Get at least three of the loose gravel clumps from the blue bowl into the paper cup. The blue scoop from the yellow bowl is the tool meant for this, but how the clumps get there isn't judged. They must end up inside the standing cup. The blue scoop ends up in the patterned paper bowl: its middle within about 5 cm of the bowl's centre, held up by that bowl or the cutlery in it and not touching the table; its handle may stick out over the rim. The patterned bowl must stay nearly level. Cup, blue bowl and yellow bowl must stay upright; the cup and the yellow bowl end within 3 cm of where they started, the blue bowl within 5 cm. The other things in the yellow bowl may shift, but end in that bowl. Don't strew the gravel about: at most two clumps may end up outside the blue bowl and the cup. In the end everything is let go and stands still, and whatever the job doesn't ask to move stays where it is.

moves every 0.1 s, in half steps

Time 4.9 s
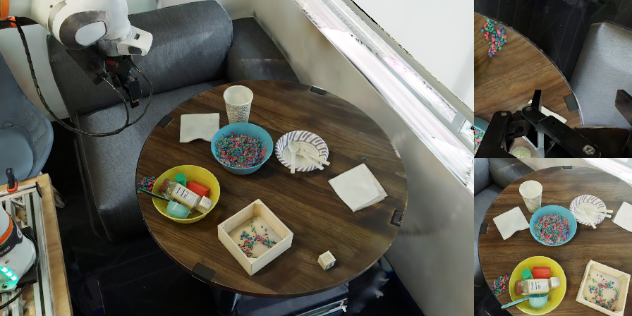C550 R430702475497600502439497579088e350603393

R505502478502510502460
R512502459504518504460
R520504431506530506460
R523502411510538509460
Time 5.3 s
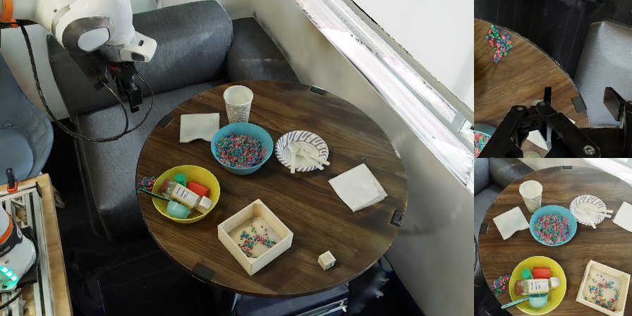C550 R432703471495600502443496582067e350603392

R517498417510536507470
R513496413510538507479
R511494413512538507489
R507494422510536507500
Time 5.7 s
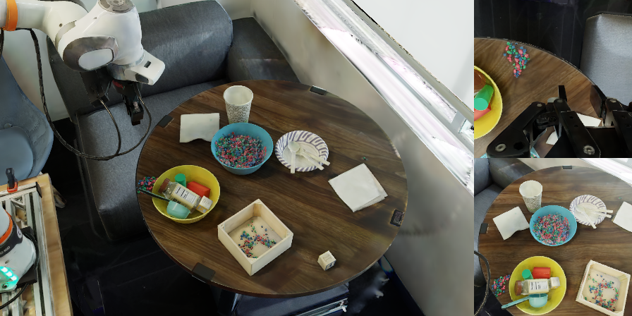C550 R437704458492599507461490591036e347603389

R509496416510538507500
R511496415510540507500
R506496424510536507500
R509496420510536507500
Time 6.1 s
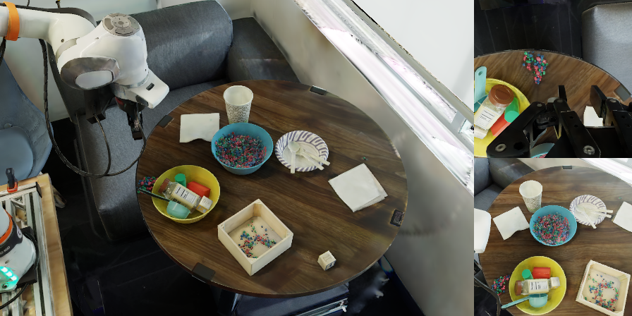C550 R441705446490599513478485596036e345604386

R509498416512540509500
R506498424510536509500
R509500420510538509500
R509502418510538509500
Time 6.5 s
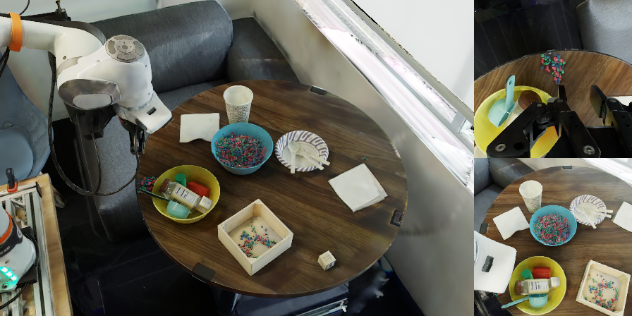C550 R444706434489598518495481598036e343604385

R506502428510536509500
R506504428510534509500
R506504436510532507500
R505506442510530507500
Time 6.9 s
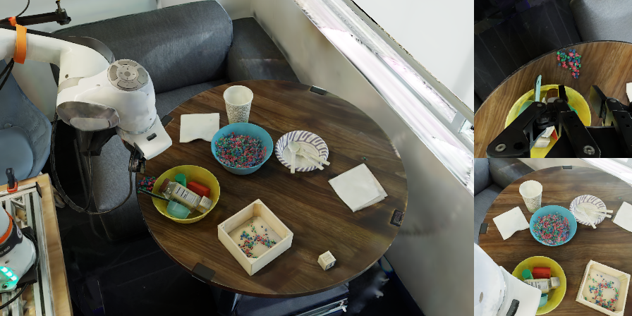C550 R447708423489597523511478597036e343604384

R503504452508528506500
R502502466506520504500
R502504474506518504500
R501504480506516504500
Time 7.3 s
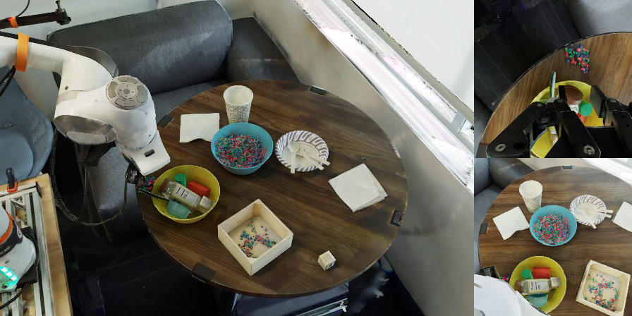C550 R448709417490596526520477595036e343604384

R501506480504514504500
R503506480504514502500
R505506482504512502500
R505506482504512502500
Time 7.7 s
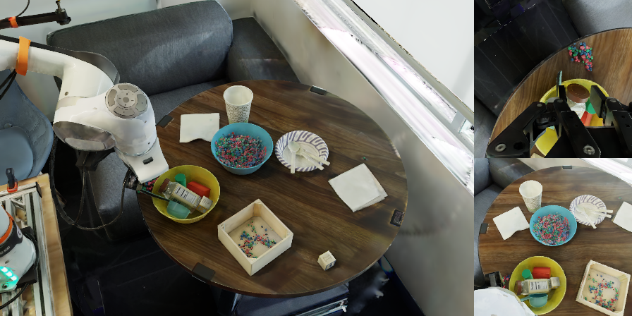C550 R448710414490596527525476594036e343604384

R507508482504512502500
R507506486504512502500
R507504490504510500500
R504502496504508500500
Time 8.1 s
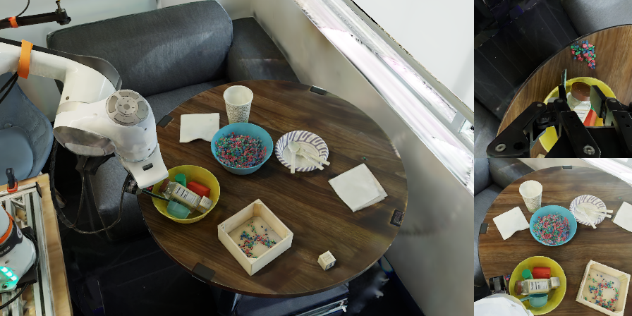C550 R449710413489595528528475593036e344604384

R504502498502506500500
R504502498
R504502498
R504500498
hold
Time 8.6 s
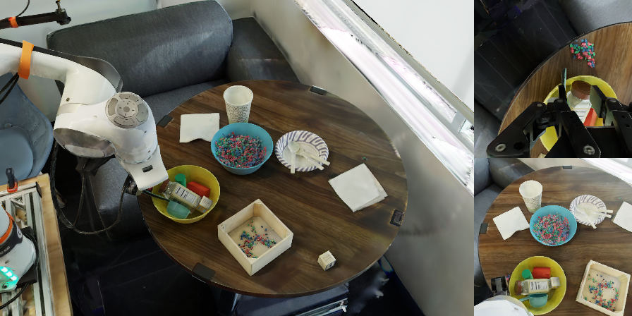C550 R449710412490595530530475592036e344604384

hold
hold
hold
hold
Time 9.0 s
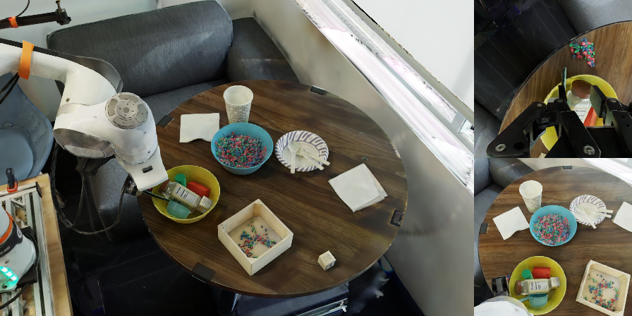C550 R449710412490595530530474592036e344604384

hold
hold
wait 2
R500514500
R498526502
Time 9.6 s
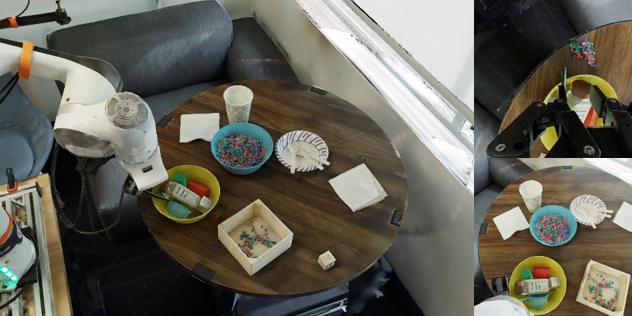C550 R449711412490595529530475592036e344604385

R498548504500496500500
R498558504
R498550506502494500500
R498544508502494500494
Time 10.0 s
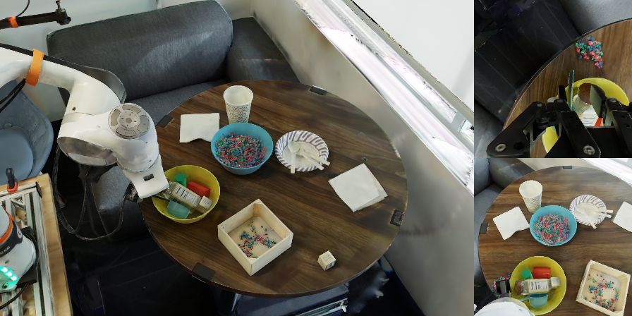C550 R449718412490595529531475592035e347603385

R499538512502494498494
R499532514502492498495
R497528514502492498500
R497520514502492498500
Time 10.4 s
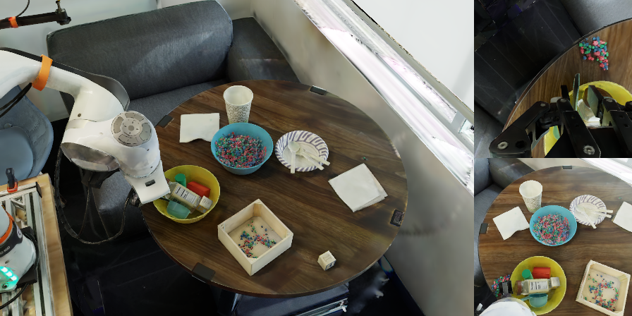C550 R449723413490595529531476592030e350603386

R497518512502494498500
R499516514502494498500
R497518514502494498500
R497518514502492498500
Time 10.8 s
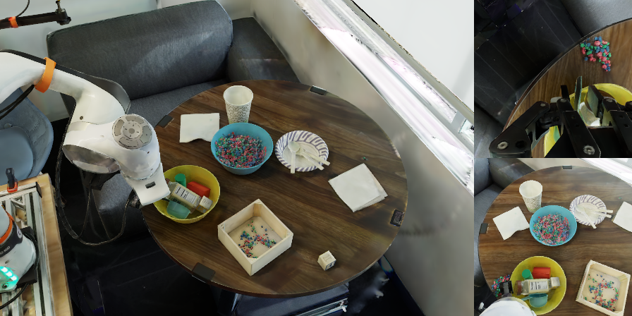C550 R448726414490595529531476592030e352603387

R497516514502492498500
R499510512502492498470
R499506510502494498470
R499502510502494498473
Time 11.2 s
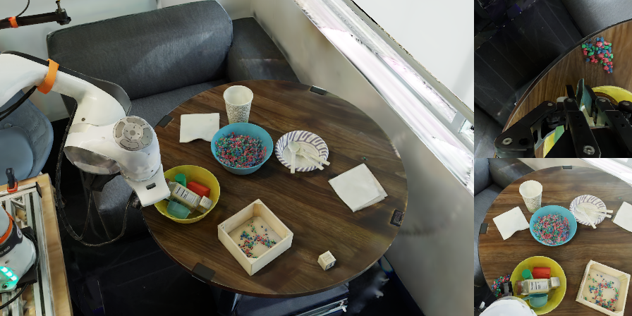C550 R448728414490595529531476592013e353603387

R500500508502494498482
R500500508502492498492
R500500506502494498495
R500500506502494498495
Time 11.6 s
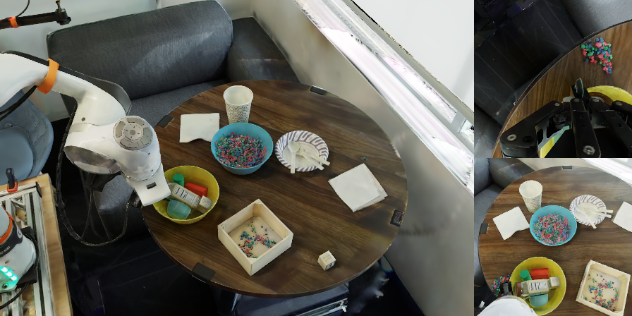C550 R448728414490595529530475592005e353603387

R500500506502496498495
hold
hold
hold
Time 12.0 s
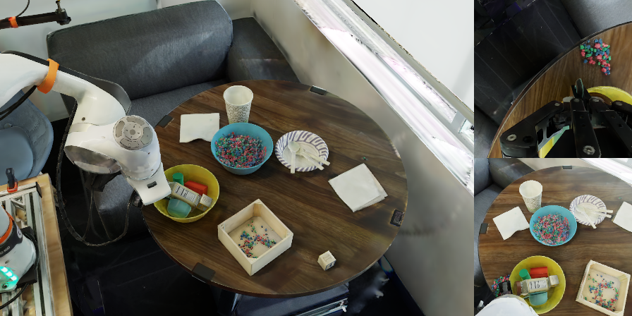C550 R448728415490595529528475593005e353603386

hold
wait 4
R500470498
R500442498
R500394498
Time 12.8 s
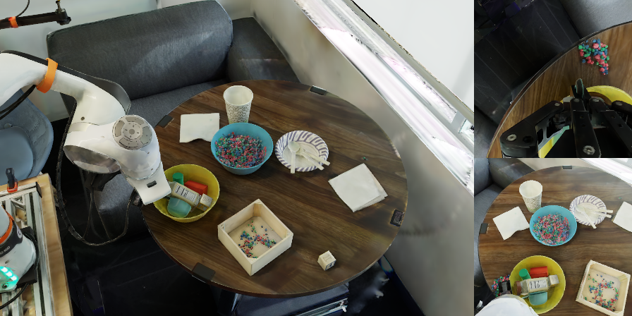C550 R448726416490595530528473592005e351603386

R500354498
R522338505494504500495
R541342512490506497495
R561392524486508497495
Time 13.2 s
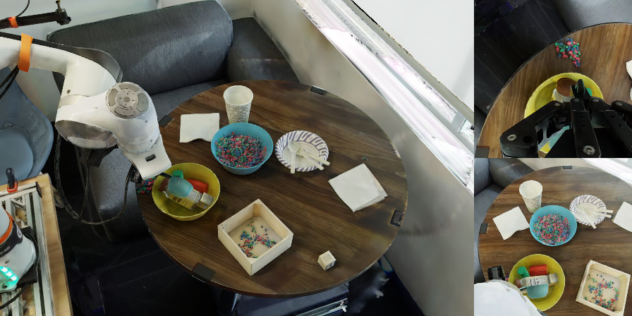C550 R452705419493594532527471592005e344604384

R574444532484508499495
R580484535482508501495
R567506524484508503495
R577514525482508501495
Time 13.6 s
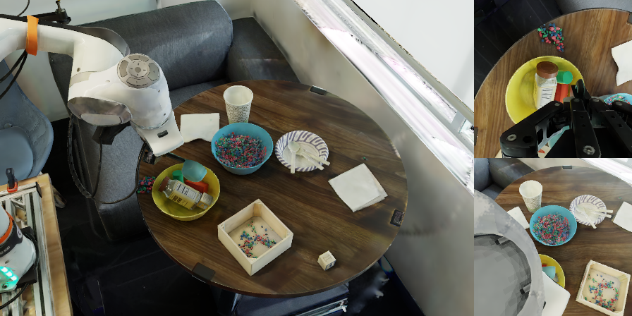C550 R460700425496595530528473592005e348603386

R587516527482508499495
R596514536482510497495
R578510529484508499495
R582510531484508499495
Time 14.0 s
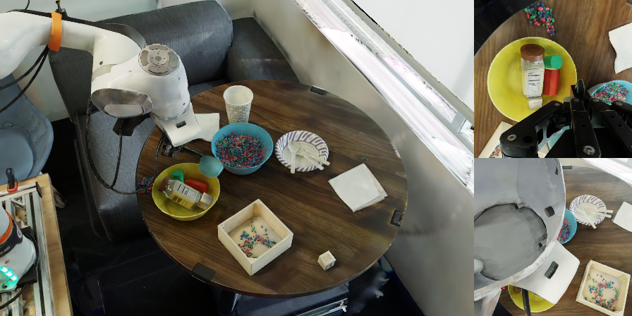C550 R471702431499597525530476593005e359603390

R586510533484508497495
R596510538484510495495
R580510531486508497495
R582512533486508497495
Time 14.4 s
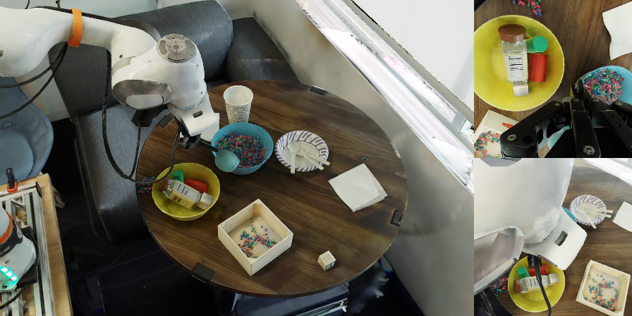C550 R481704437503598521531479593005e368604394

R588514533486510497495
R598512540484510495495
R582510533486508497495
R586512535486508497495
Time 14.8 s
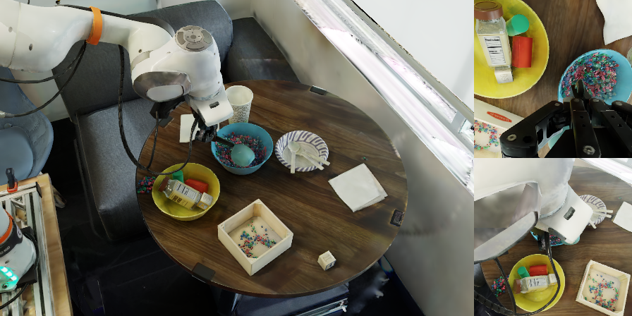C550 R490705442506598517533482593005e377606398

R590514537486510495495
R600514540486510495495
R582512533488510495495
R586516535488508497495
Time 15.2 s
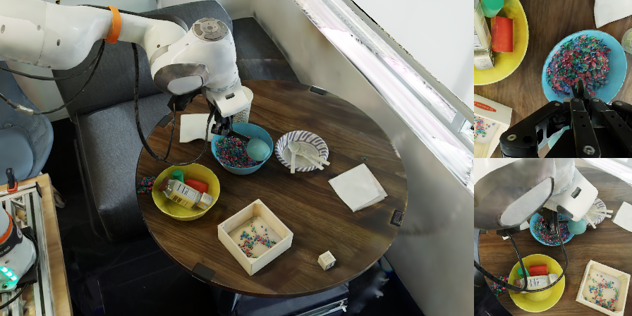C550 R501707448509599514534484593005e386610402

R590516537488510495495
R600518542486510495495
R584516535488508495495
R586520537488508497495
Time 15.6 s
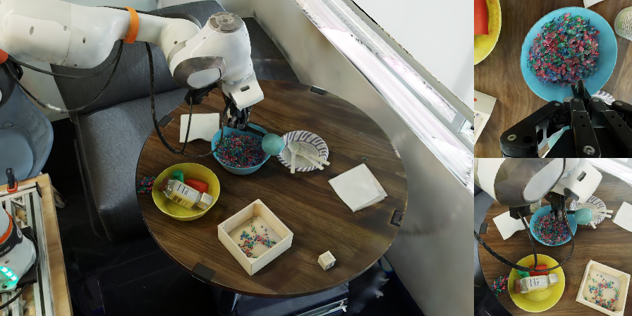C550 R511709454512599511536486592005e394615406

R588524535488508497495
R596526540488510497495
R578522529490508499495
R580526531490508499495
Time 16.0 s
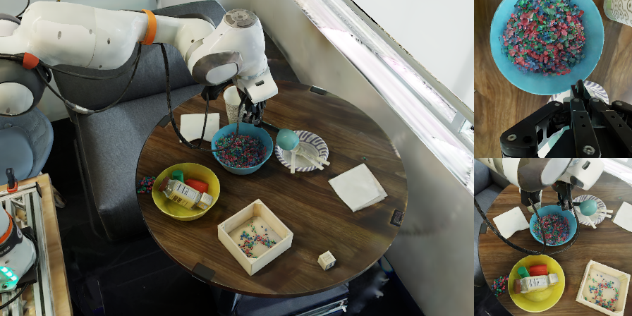C550 R521712461515599509536486592005e403622410

R579528527490508499495
R579526527488508499495
R573526522488508501495
R561522516490508501495
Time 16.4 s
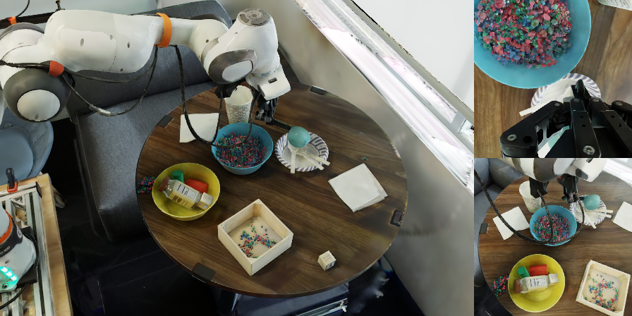C550 R529716466516599507537487592005e410629414

R554518509490508501495
R548516505492508500495
R542512500492508500495
R536512500492508502495
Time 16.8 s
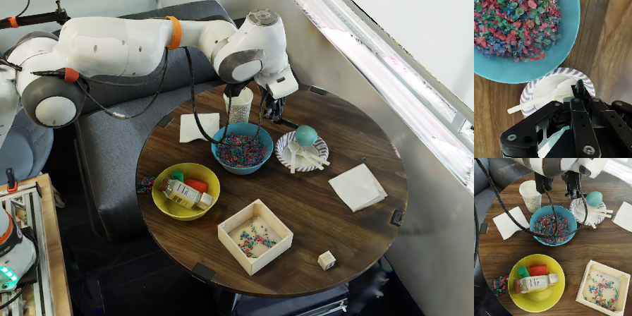C550 R534718469516598507537487592005e414635417

R532510498490508501495
R530510498490508501495
R530512498490508501495
R528512496492508502495
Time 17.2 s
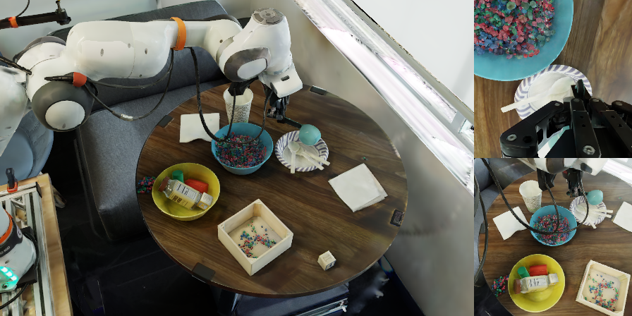C550 R537719471516599506538488592005e416639418

R525510491492508500495
R519508487492506500495
R513504485492506502495
R511502485492506502495
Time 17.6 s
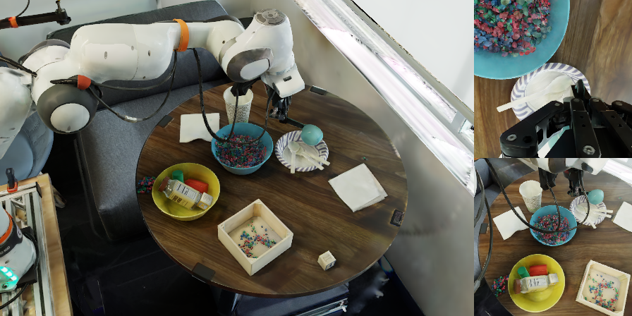C550 R538719471516598506538488592005e418641419

R509502485492506502495
R509504485492506502495
R509504488494506502495
R506504492496504500495
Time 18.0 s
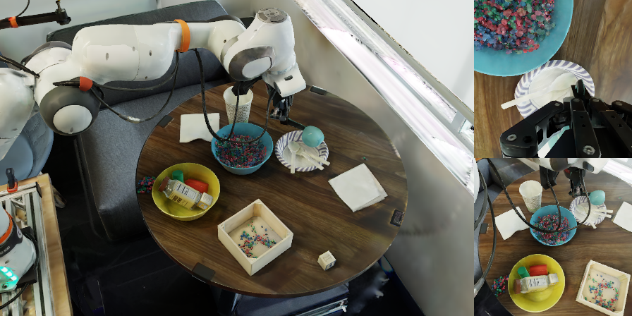C550 R539719470516599503539491591005e418642419

R504502496
hold
hold
hold
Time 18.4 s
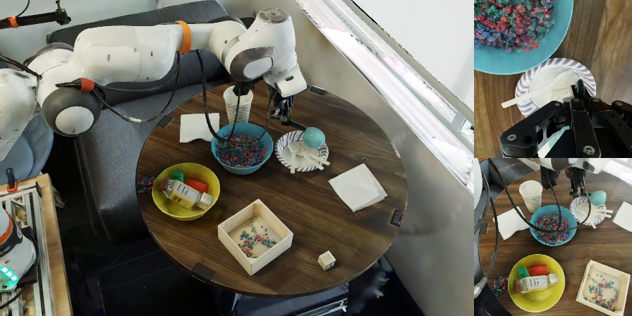C550 R540720469516599502540492591005e419644420

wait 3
R498510500
R498520500
R498532500
R500538500
R500538500
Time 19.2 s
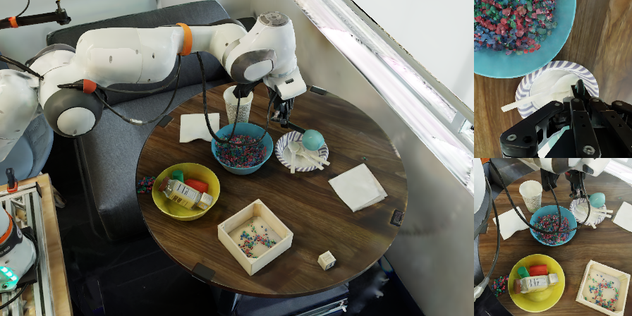C550 R539722469515599501540492591005e419644420

R502534502
R502526502
R502522500
R502522500
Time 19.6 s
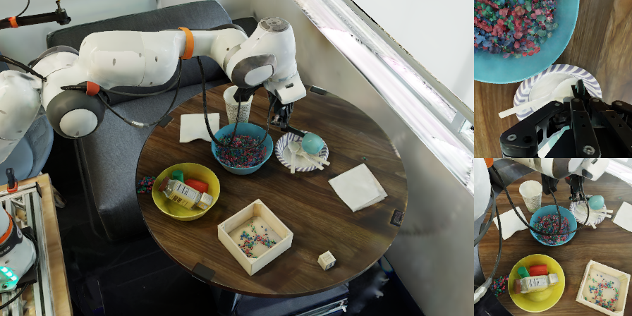C550 R540726469515599501540493591005e420646420

R502524500
R502524500
R502518500502500498521
R502514500502500498521
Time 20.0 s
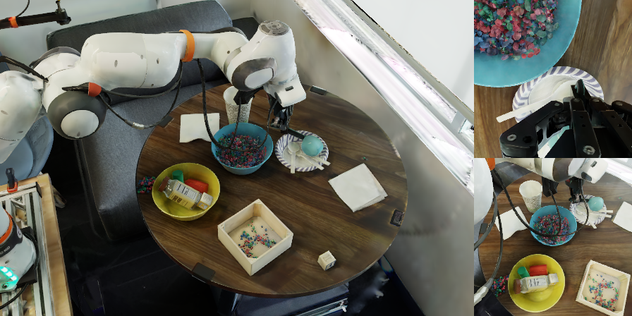C550 R540728469515599501540493591010e421646420

R502510500502500498521
R502508500502500498511
R502506500
R502506500
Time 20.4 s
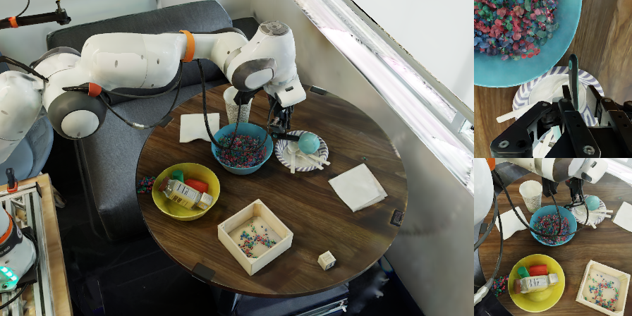C550 R540729469515599501540493591027e421647420

R500506500
R500506500
R498504500
hold
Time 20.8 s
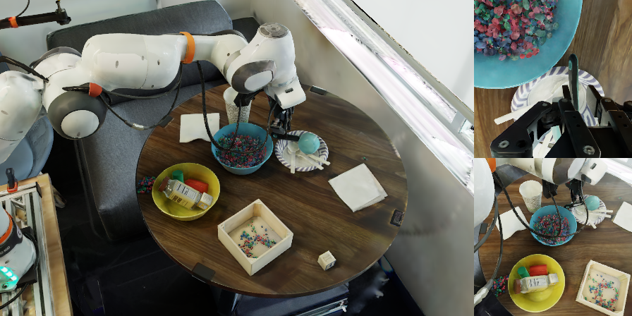C550 R540730469516599502540492591027e421647420

hold
R498496500
R498496500
R498496500
R496496500
R496496500
R496496502
R496496502
R496498502
